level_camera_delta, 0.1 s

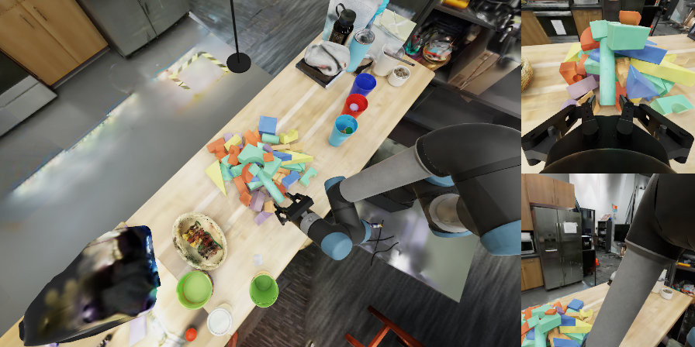R 85 848 156, -48 65 58, 77 0 64, 48. Camera 917, 0 95 30, 100 0 0

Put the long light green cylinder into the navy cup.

R492511509500500500460
